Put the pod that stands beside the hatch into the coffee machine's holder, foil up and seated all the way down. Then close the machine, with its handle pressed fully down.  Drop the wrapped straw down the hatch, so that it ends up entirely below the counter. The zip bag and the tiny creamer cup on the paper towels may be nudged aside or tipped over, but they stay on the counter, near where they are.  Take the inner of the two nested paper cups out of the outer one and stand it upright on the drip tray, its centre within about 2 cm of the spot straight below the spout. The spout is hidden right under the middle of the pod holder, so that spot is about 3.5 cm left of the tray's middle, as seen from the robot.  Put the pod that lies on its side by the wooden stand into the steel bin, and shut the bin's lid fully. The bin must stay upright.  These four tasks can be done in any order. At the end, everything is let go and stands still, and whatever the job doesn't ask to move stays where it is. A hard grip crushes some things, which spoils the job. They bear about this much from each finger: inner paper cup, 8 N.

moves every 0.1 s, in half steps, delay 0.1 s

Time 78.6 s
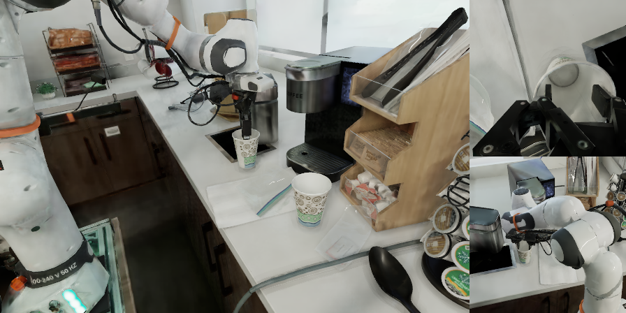C528 R499602451496600501496499600054e423485376

R502476498498504491500
R501472496498504491500
R501472496498504491500
R501472496498504491500
R498474498497504493500
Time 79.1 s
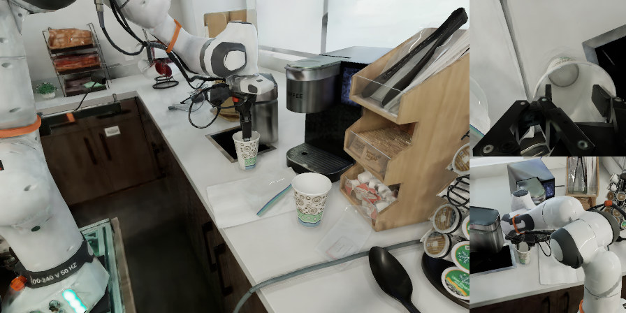C528 R500603452498600501496499600054e423485377

R497478495
R495486493
R496496489
R496502489
R495504493
